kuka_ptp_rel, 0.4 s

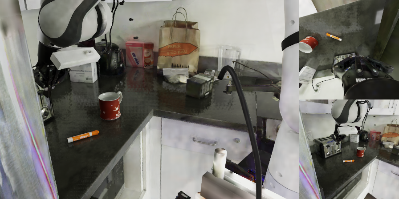R joints 6 15 14 -118 -3 153 9, 631 228 241, 31 14 -94, -20 98 8, 0. Camera -71 489 539, 65 -63 -42, -70 -71 0

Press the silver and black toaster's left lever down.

PTP_REL {A1 0.85, A2 7.43, A3 -1.09, A4 7.17, A5 -3.60, A6 3.63, A7 -1.84}
